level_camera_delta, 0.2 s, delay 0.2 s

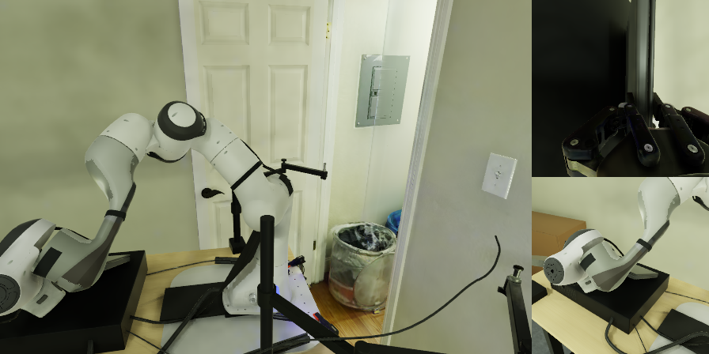R -603 531 701, -41 46 79, -7 -88 48, 23. Camera 643, 0 35 94, 100 0 0

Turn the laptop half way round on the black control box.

R499526492504501501531
